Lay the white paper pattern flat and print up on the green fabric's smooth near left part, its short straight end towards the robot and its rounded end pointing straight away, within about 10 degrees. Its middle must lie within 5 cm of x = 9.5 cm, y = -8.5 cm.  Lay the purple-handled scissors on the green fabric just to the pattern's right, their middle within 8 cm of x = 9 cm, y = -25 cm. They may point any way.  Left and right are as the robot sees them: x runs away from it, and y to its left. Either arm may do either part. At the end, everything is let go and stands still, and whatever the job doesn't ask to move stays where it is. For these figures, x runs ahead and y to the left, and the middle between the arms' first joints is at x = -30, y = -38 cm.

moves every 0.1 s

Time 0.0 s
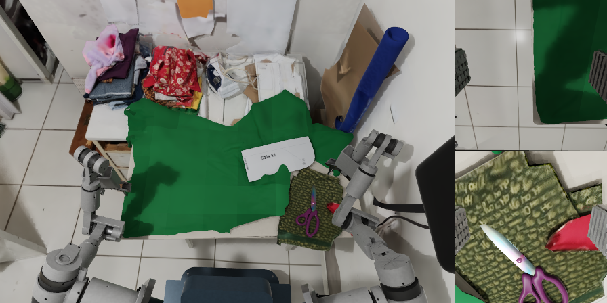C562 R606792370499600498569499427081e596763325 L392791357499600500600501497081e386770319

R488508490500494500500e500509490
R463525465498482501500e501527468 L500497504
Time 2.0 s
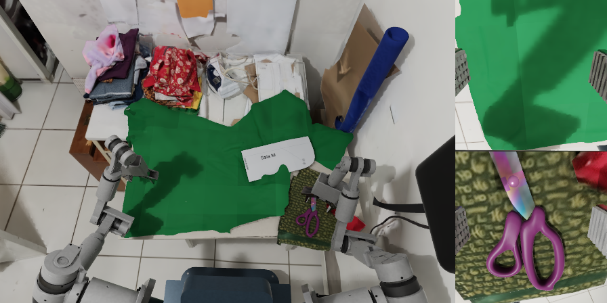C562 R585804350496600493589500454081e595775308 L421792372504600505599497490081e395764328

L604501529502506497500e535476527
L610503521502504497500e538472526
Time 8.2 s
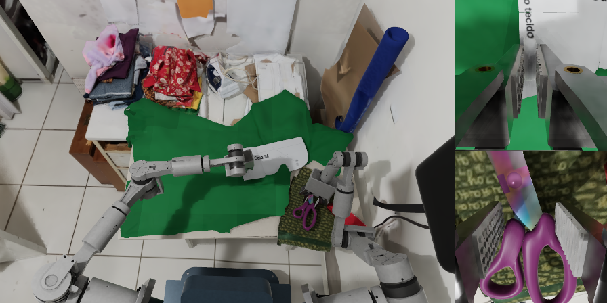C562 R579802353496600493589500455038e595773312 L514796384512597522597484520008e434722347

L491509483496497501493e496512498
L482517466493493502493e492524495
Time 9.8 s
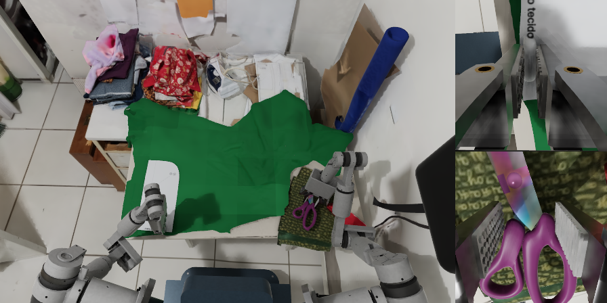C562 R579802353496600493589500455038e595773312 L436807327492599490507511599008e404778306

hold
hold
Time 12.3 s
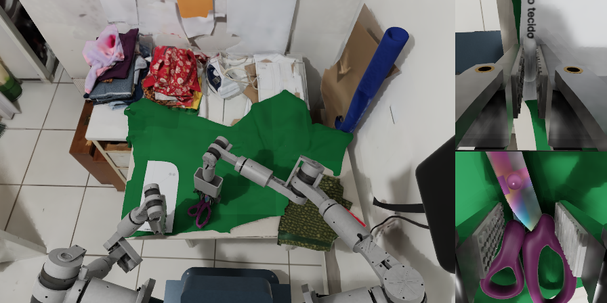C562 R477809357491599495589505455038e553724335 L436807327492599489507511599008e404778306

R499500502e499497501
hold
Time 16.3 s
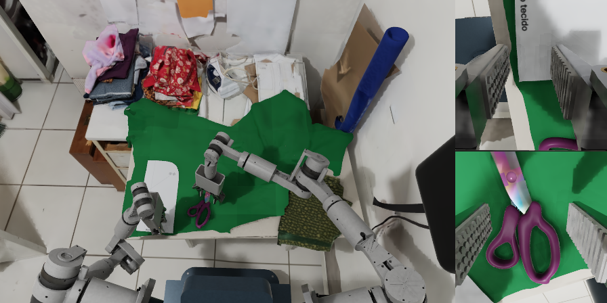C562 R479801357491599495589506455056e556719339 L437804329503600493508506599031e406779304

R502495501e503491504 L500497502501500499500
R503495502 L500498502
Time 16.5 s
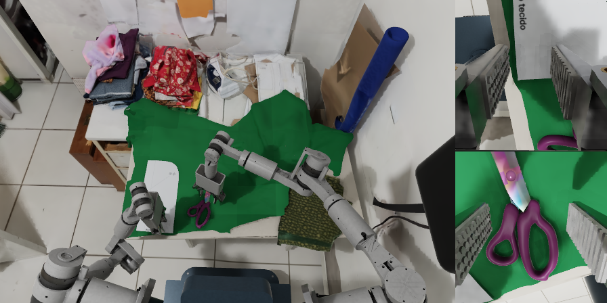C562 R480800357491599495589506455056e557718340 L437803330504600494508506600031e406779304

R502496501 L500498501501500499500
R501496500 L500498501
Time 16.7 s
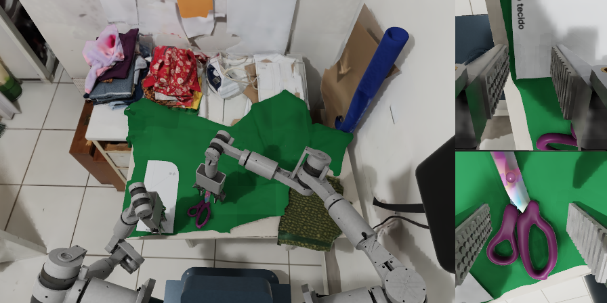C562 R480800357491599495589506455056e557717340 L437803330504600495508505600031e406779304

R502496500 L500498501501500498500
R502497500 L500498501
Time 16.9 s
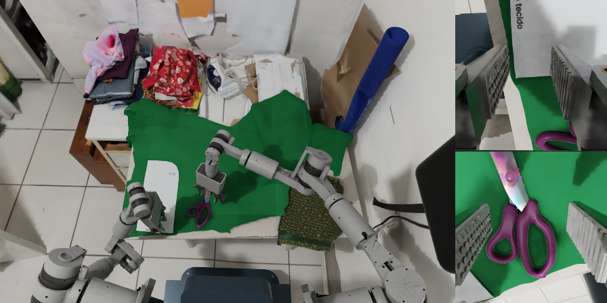C562 R480799357491599495589506455056e557717340 L437802330505600495508504600031e405779304

R501497501 L500499501
R501497500 L501499501
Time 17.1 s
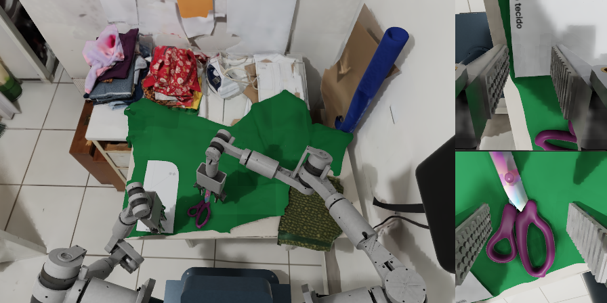C562 R481798357491599495589506455056e558717340 L437802331506600496508504600031e405779304

R501498500 L500499501
R501498501 L500499501500500499500e494499502
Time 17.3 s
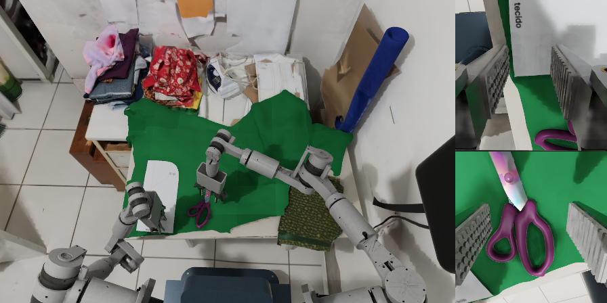C562 R481798357491600495589506455056e558716341 L437802331506600495508504600031e405779305

R501498500e502493503 L500499501e494499502
R501498500e502492503 L499499501
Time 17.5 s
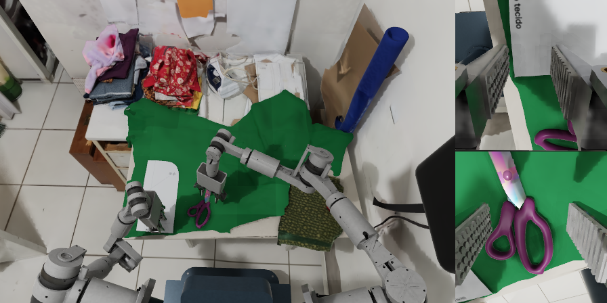C562 R481797356491599495589506455056e558715341 L437802331507600495508504600031e404779305

R502498502 L500499501501500499500
R501497501 L500499501
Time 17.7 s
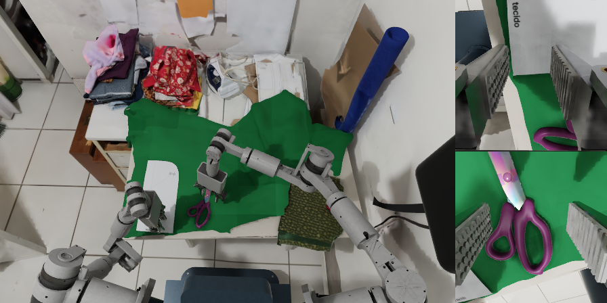C562 R481797357491599495589506455056e559715341 L437801331507600496508503600031e404779305

R501497500 L500499501
R501498500 L500498501
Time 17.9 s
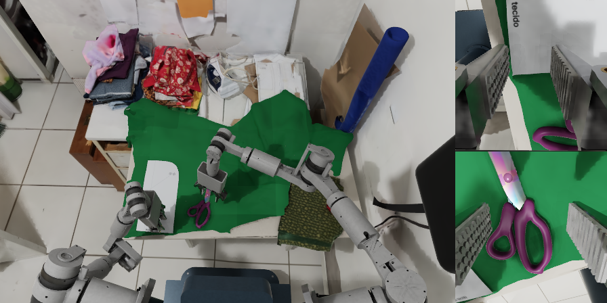C562 R481796357491599495589506455056e559714342 L437801331508600496508503600031e404779305

R501498500 L501498501501500499500
hold
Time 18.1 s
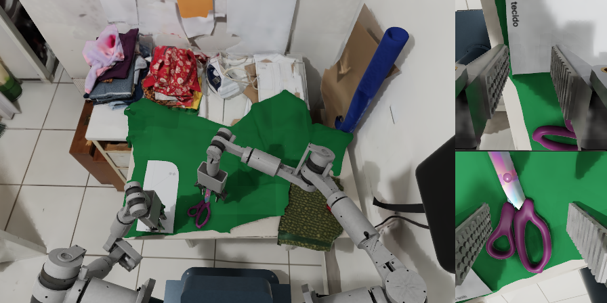C562 R482796357491599495589506455056e559714342 L437801331508600497508503600031e404779305

hold
hold
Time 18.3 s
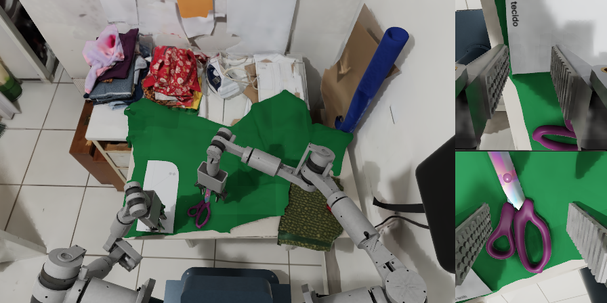C562 R482796357491599495589506455056e559714342 L437801331508600497508503600031e404779305

hold
hold
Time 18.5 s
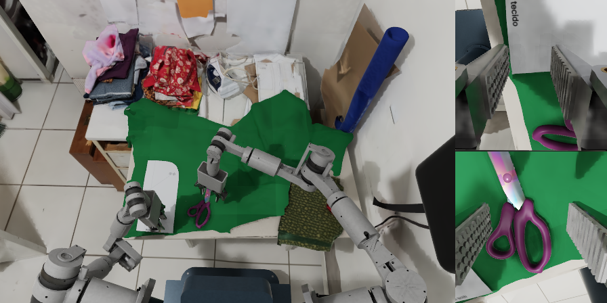C562 R482796357491599495589506455056e559714342 L437801331508600497508503600031e404779305

hold
hold
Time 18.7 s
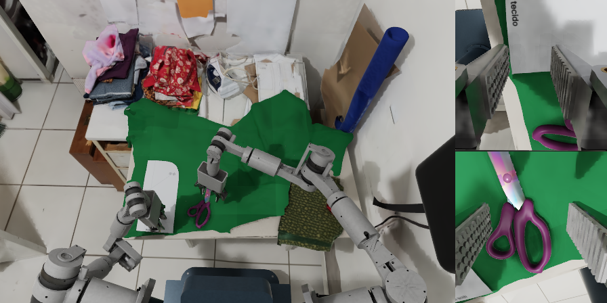C562 R482796357491599495589506455056e559714342 L437801331508600497508503600031e404779305

hold
hold
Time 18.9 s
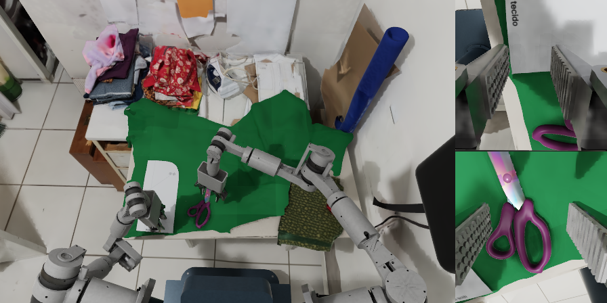C562 R482796357491599495589506455056e559714342 L437801331508600497508503600031e404779305

hold
hold
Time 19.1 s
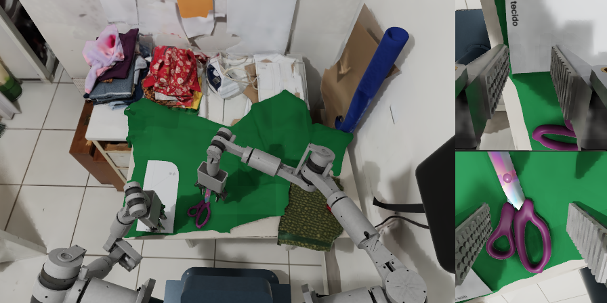C562 R482796357491599495589506455056e559714342 L437801331508600497508503600031e404779305

hold
hold
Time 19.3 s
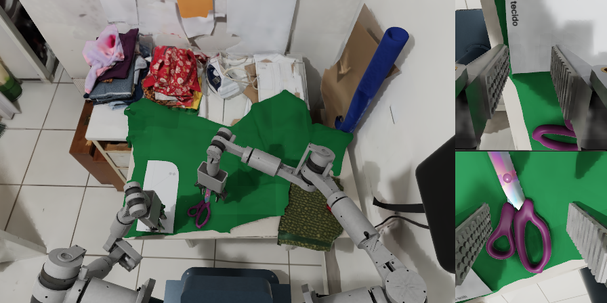C562 R482796357491599495589506455056e559714342 L437801331508600497508503600031e404779305

done
